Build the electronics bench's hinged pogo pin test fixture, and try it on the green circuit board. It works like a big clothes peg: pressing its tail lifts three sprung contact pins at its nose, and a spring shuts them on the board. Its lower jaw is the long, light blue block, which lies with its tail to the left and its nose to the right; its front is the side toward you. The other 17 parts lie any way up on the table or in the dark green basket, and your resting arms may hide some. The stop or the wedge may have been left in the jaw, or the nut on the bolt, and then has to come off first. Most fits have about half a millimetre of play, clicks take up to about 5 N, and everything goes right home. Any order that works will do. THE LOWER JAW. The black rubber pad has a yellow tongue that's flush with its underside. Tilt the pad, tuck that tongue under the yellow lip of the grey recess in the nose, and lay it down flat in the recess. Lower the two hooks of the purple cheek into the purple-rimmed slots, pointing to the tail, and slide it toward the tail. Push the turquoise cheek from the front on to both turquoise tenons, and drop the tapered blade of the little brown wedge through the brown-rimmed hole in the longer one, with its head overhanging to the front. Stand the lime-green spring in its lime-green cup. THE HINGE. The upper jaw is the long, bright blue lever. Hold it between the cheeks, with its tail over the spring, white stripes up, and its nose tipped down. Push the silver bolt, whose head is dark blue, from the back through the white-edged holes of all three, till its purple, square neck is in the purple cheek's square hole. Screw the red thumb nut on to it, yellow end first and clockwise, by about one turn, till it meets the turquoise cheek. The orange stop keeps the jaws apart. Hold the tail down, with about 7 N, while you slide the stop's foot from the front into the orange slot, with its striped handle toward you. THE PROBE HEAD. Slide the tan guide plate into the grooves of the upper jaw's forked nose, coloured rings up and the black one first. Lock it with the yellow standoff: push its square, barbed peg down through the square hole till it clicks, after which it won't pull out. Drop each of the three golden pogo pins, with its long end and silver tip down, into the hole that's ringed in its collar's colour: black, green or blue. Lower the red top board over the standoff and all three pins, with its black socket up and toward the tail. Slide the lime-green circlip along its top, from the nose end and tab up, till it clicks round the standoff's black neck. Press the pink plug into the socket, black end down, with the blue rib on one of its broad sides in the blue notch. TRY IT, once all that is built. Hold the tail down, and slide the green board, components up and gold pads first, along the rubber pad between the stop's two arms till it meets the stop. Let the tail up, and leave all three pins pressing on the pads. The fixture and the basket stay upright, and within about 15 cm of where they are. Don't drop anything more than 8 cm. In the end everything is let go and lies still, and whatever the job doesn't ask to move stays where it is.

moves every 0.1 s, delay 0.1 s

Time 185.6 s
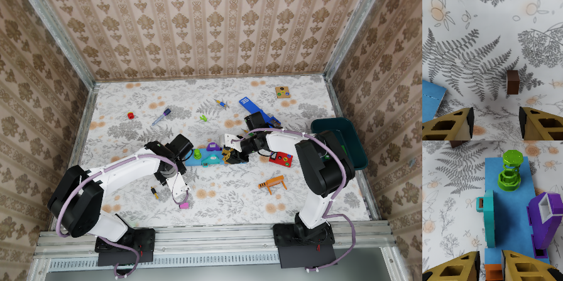C561 R499722354423564497497501600019 L451723335493598518416504446038

L491504491496501505500
L492503491496501505500
L493502492497500504500
L495501495498500502500
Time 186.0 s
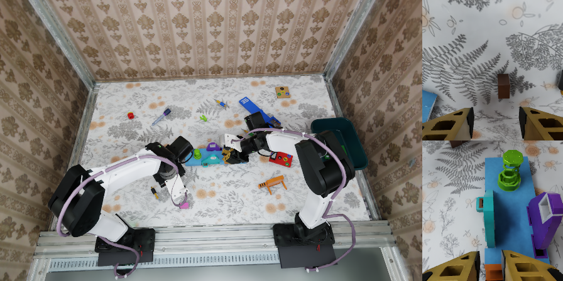C561 R499722354423564497497501600019 L449724333490598516415500447038

L497500497
hold
hold
hold
